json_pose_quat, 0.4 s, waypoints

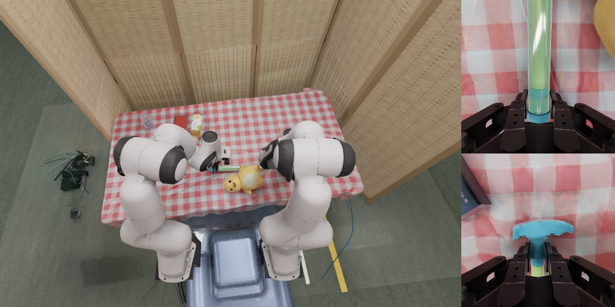R 406 -284 26, 0 0 -100, -100 -1 0, 17. L 404 64 24, 0 0 -100, -100 -1 0, 25. Camera -167 -38 1245, 48 1 -88, -1 -100 -2
{"right": {"position": [0.406, -0.284, 0.026], "rotation": [0.003, -0.709, 0.705, 0.000], "gripper": 0.017}, "left": {"position": [0.404, 0.064, 0.024], "rotation": [0.000, 0.710, -0.704, 0.002], "gripper": 0.025}}

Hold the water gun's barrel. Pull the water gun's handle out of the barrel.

{"right": {"position": [0.406, -0.350, 0.028], "rotation": [0.002, -0.709, 0.705, 0.000], "gripper": 0.000}, "left": {"gripper": 0.000}}
